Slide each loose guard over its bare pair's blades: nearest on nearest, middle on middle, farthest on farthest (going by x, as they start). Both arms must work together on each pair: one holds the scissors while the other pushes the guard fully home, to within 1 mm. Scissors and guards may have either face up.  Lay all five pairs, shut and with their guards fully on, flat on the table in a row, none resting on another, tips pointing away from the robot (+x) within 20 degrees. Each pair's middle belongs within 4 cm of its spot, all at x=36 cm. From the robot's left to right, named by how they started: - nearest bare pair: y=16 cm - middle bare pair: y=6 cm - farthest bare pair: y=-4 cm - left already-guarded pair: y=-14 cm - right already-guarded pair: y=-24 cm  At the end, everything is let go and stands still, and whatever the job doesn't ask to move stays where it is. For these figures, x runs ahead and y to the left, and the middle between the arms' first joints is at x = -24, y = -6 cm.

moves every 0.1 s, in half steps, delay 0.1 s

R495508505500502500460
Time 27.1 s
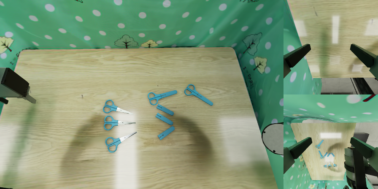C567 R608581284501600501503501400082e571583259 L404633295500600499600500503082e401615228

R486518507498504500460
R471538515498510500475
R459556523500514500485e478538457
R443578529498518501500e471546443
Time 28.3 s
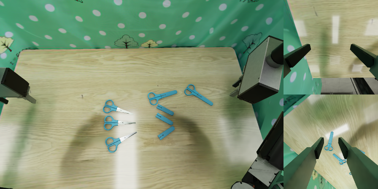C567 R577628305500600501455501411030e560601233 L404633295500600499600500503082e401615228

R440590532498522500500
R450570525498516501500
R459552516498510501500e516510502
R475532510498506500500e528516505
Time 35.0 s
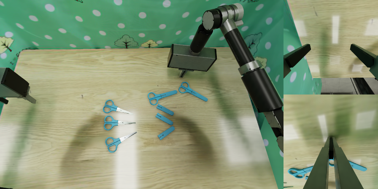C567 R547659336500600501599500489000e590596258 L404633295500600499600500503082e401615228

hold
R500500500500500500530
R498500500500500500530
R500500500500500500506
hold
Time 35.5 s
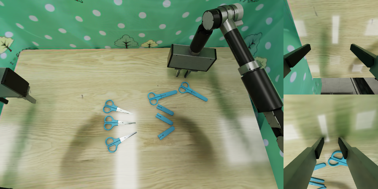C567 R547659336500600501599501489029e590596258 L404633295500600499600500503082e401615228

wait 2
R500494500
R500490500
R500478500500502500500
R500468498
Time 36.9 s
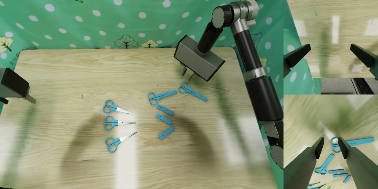C567 R551652330501600501568500427029e587601252 L404633295500600499600500503082e401615228

R511500474500574500500
R511500474500574500500
R508500475500574502500
R508500475501572502500
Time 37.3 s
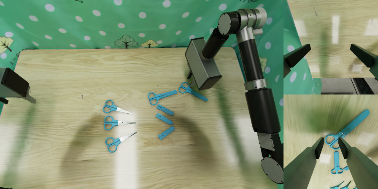C567 R553651324501600500515500401029e583605246 L404633295500600499600500503082e401615228

R511500474500570500500
R509500473500568500500
R505500481500552502500
R504502484500540502500e503508488
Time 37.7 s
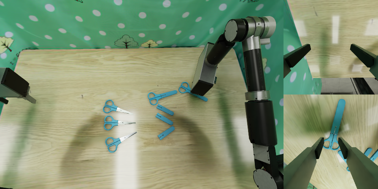C567 R556651320501600500463501407029e579608240 L404633295500600499600500503082e401615228

R504500491500526500500e513508497
R505500497500512498500
hold
hold
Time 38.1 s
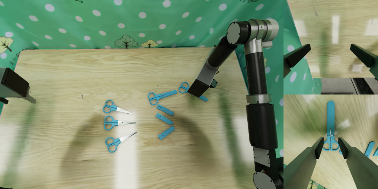C567 R556651318500600500448500415029e580609238 L404633295500600499600500503082e401615228

hold
hold
R500504498
R502508499
R502516499
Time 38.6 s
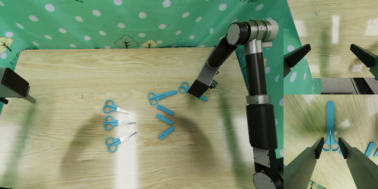C567 R556652317500600500448500415029e580610238 L404633295500600499600500503082e401615228

R502524499e521508499
R502530499e525510500
R504532501
R500524500
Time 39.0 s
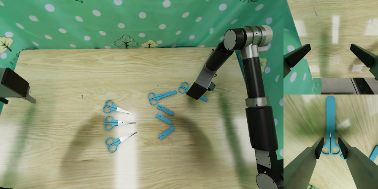C567 R556657318500600501448501415029e583611237 L404633295500600499600500503082e401615228

R500516498
R500508500
R500502500e509502504
Re511502505
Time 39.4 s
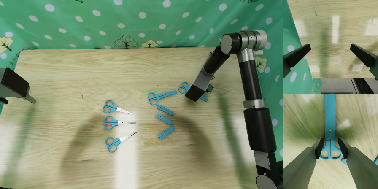C567 R556660317500600500448500415029e583612237 L404633295500600499600500503082e401615228

hold
hold
hold
R500498500500500500495
R502496500500500500495
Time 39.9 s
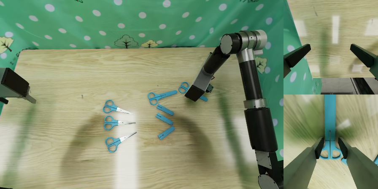C567 R556660317500600501448500415028e584612237 L404633295500600499600500503082e401615228

R500498500500500500494
R500498500500500500494
R500498500500500500494
R500500500500500500495
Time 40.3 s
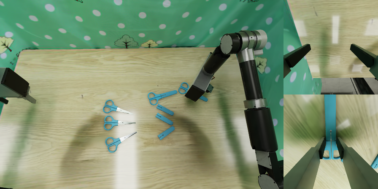C567 R556660317500600500448500415021e584612237 L404633295500600499600500503082e401615228

R500500500500500500495
R500500500500500500507
R500488500
R500478500
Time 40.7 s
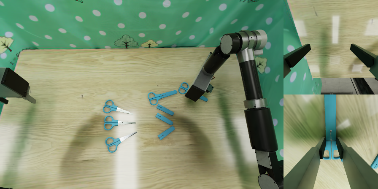C567 R556659317500600500448500415020e584612237 L404633295500600499600500503082e401615228

R500466502
R500456502
R500470502
R500488502e514498510
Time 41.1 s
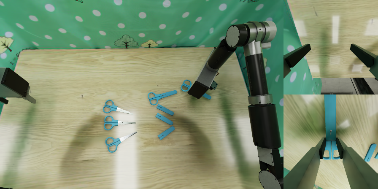C567 R557652317500600500447500415020e584610239 L404633295500600499600500503082e401615228

Re515500508
hold
hold
hold
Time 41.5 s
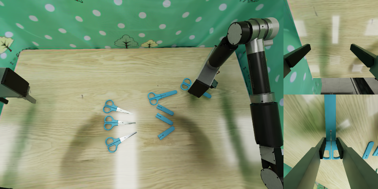C567 R556651318500600501448501415020e586610240 L404633295500600499600500503082e401615228

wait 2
Re500500500
R500500500500496500500e500500500
R500500502500490500500e500498502
R499502506500484500500e499498504
R499502506500478500500e497496503
R498500508500474500500e497496505
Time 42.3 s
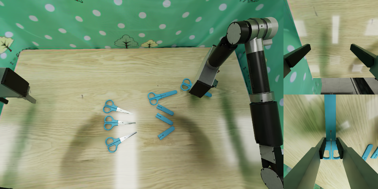C567 R556651318500600500456500410020e586610241 L404633295500600499600500503082e401615228

R498500510500472502500e497494505
R498500510500468500500e497494505
R498502510500464500500e496494507
R498500510500462500500e496494507
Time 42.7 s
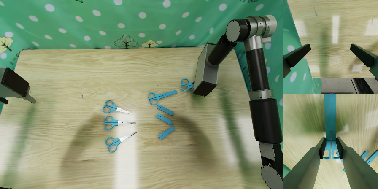C567 R556651320500600500478500402020e585609242 L404633295500600499600500503082e401615228

R497500512500458500500e494492507
R497500514500456500500e494492509
R495500511500456500500e496492509
R495502511500454500500e496492509
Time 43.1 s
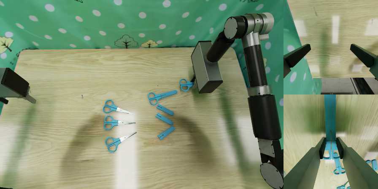C567 R555652322500600500511500401020e584607244 L404633295500600499600500503082e401615228

R497502514500452500500e494490509
R495500513500450500500e494490509
R495500513500450500500e494490509
R495500513500450500500e494490509
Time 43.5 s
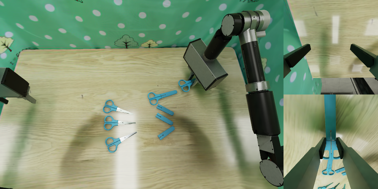C567 R554652325500600501548500412021e583605245 L404633295500600499600500503082e401615228

R495500511500452500500e496490509
R495500511500452500500e496490509
R495502511500452500500e494490509
R495502511500454500500e494490509
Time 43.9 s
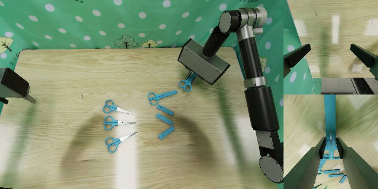C567 R554652328500600501577500436021e582603247 L404633295500600499600500503082e401615228

R493500511500456500500e494490509
R496500509500458500500e494490509
R496500509500460500500e496492507
R494500509500462500500e496492507
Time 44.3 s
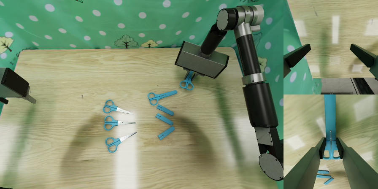C567 R553653330500600501594500466021e581602249 L404633295500600499600500503082e401615228

R496500507500466500500e496492507
R497500505500470500500e497494505
R497500505500474500500e497494505
R497500505500478500500e497494505
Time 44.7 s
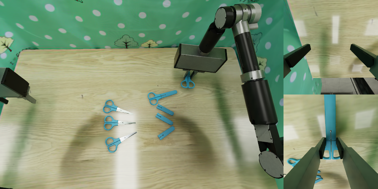C567 R552653331500600501600500491021e580600250 L404633295500600499600500503082e401615228

R497500503500482500500e497494503
R500500502500486500500e497496503
R500500502500492500500e500498502
Re500498502
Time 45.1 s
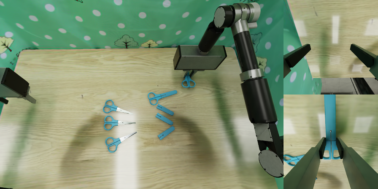C567 R552653332500600501600500502021e580600250 L404633295500600499600500503082e401615228

hold
hold
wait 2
R500504500
R498506500
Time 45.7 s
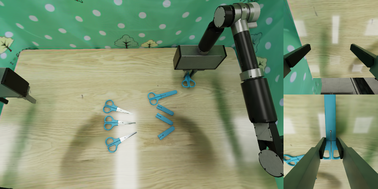C567 R552653332500600501600500503021e580599250 L404633295500600499600500503082e401615228

R500514500
R500522500
R500524498e518506502
R500524498e519506505
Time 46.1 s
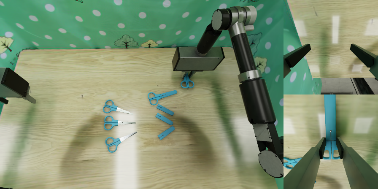C567 R550656332499600501600501504021e580600250 L404633295500600499600500503082e401615228

R506518501
R502510499
R500504498
hold
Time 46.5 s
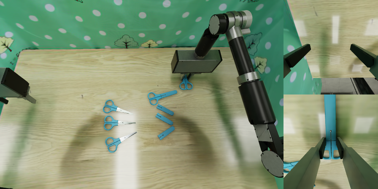C567 R551659332500600501600500504021e582601250 L404633295500600499600500503082e401615228

hold
hold
R502500500500500500514
R500500500500500500509
hold
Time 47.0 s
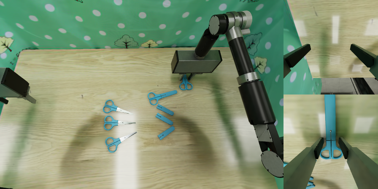C567 R551659332500600501600500504031e582601250 L404633295500600499600500503082e401615228

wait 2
R500494500
R500488500
R500478500500502500500
R498468500
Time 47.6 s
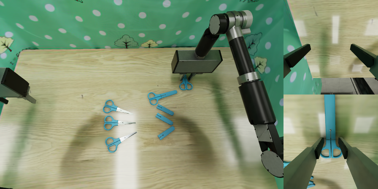C567 R551658331500600501600500503030e582601250 L404633295500600499600500503082e401615228

R487472493500516500500
R479480486500528500500e494500499
R463490476500542502500e488504489
R458496469500556500500
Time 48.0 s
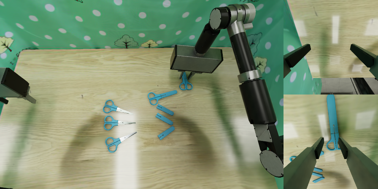C567 R548653330500600501599500486030e580600249 L404633295500600499600500503082e401615228

R448498460500564500500
R439498456500572500500
R437498455500574502500
R437498455500572502500e470506472
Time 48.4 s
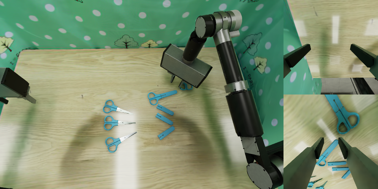C567 R537652322501600501577500437030e571601243 L404633295500600499600500503082e401615228

R444500459500562502500e485506480
R457500466500554498500
R468498473500542500500
R472498480500528502500
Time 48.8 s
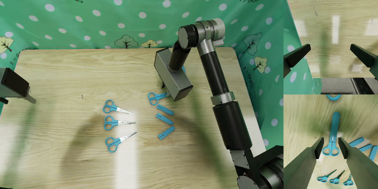C567 R526652314500600501540500408030e566602238 L404633295500600499600500503082e401615228

R486500490500514500500e518506511
R495500497e534508521
R509502504
hold
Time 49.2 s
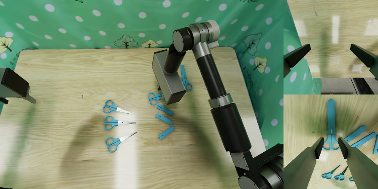C567 R523651312499600501531501405030e567603238 L404633295500600499600500503082e401615228

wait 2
R502504499
R504508499
R504516499
R502524499e530510512
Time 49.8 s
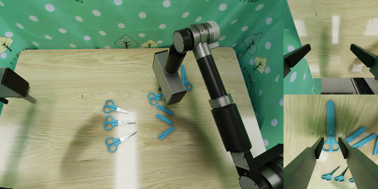C567 R524652312500600501531501405030e568604238 L404633295500600499600500503082e401615228

R502530500e533510515
R507532504
R502524499
R500516498
